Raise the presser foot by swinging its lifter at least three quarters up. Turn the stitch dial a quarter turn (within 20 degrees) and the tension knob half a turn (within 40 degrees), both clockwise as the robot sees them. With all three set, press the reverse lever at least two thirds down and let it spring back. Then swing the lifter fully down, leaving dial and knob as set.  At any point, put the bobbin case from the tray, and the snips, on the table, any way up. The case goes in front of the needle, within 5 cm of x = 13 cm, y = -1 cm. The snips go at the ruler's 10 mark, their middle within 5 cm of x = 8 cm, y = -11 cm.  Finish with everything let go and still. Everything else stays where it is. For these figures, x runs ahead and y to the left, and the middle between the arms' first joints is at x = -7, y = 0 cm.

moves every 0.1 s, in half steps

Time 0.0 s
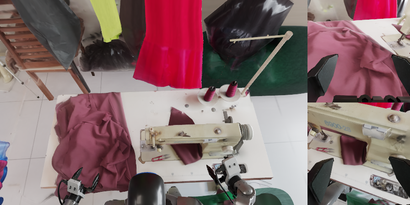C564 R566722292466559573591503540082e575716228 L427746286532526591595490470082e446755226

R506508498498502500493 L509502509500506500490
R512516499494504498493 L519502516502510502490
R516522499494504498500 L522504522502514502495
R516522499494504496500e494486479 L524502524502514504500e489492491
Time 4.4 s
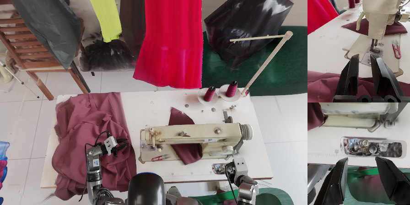C564 R592760287490588547599505512040e576714229 L467756323587529540542502409017e436750259

R518516503494502494500 L524492526506514500494
R520516504494502494500 L524496524506514500500e501482536
R518516501494502496500 L522496524506514502500e499480534
R516514501494502496500 L522492522506514500500
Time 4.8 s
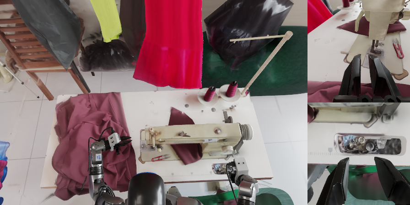C564 R595765286492590543599504509037e577714231 L472757327589531532533504406011e437748266

R514510503496502496500 L521486520506512498500
R514508503496500494493 L519488518504510498490
R514508503496500494493 L517488517506510498490
R512506505 L517488519506508500500
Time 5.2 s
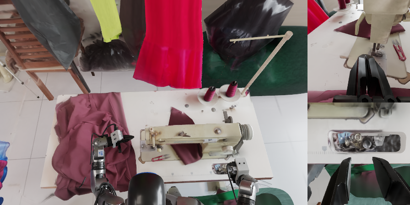C564 R597767286494591540600503507031e577715232 L475757329591530527527503404000e438746270

R512506505498500496500 L515488517506508500500
R510504505 L513488515506508500500e500480522
R510502505498500496500 L511486515506508500500e498480520
R510502505 L513482513506506496500
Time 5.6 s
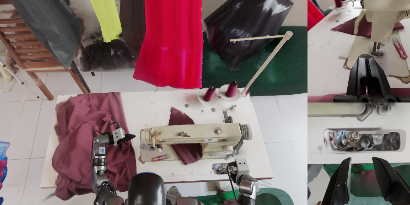C564 R599769285495592539600503506031e577715233 L476759331592532523523504403000e439744273

R508500507498498496500 L513480515506506496500
R508500507 L513480515506506496500
R508500507498498494500 L511480515506506496500
R508500507 L511482513506504498500
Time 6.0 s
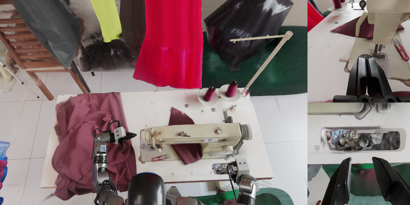C564 R599770285495593537600503506031e577715234 L477759332593531521521504402000e440743276

R508500505498500496500 L511482513508504499500
R508500505 L511482515508506499500
R508500505 L511482515508506499500e502478520
R508500507500498496500 L511484515506506500500e500478520
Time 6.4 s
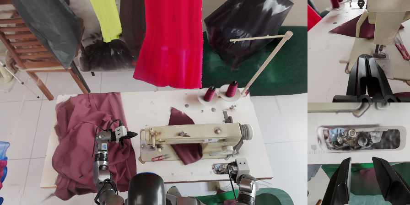C564 R600772285496593536600503504031e577715235 L479759333593532518518504402000e441742278

R508500507500498496500 L513480513506506496500
R508500507498498496500 L513478515506504496500
R506496506 L509478511506504496500
R504494506 L507478509506502496500
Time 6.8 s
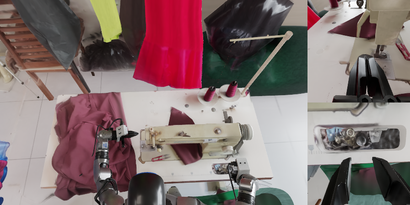C564 R601773285497594535600502504031e578716236 L480760334593533516516504401000e442740280

R504492506 L507476509508502497500
R504492506 L507476509508502497500
R504494506 L507476509508502497500
R502494506 L506480506506500496500
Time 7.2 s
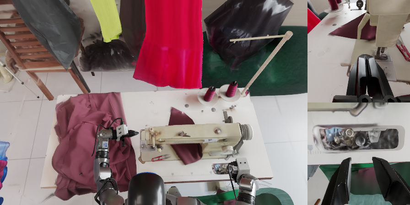C564 R601772285497594535600501504031e578715236 L480758335593532516515506401000e442739280

R502496506 L502486504
R502496504 L502490502
L498496504
L498498502
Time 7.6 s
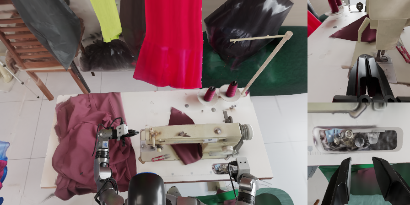C564 R602772286498594535600501505031e578715236 L481757335594531516515507401000e442739281

hold
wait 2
R500506502 L510504501500500500504
R500512506 L522508500
R500520506 L532510499
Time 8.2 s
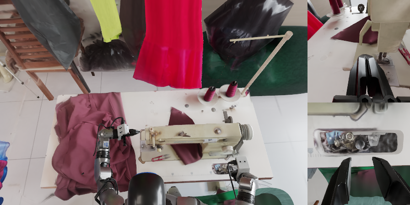C564 R601772287498593536600500506031e578716237 L483756335594529518516508402000e443740281

R500522502 L534514497
R500524500 L534516497
R498524500 L534518497
R498524502 L534518497
